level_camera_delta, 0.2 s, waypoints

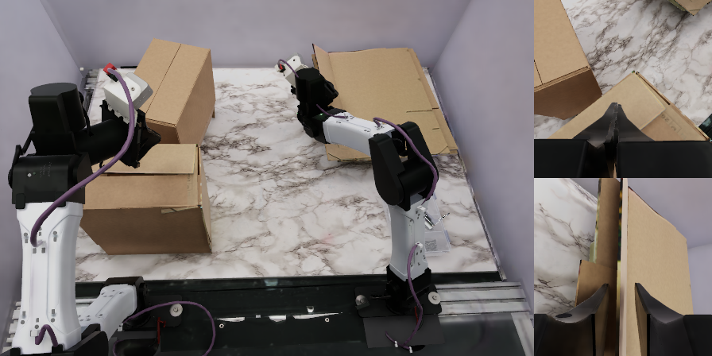R 190 790 757, 20 29 94, 66 -75 9, 26. L -189 588 430, 56 42 72, 79 0 -61, 0. Camera 933, 3 86 51, 100 -4 0

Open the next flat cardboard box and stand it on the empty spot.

R500501500499500499474 L500500500500500500500
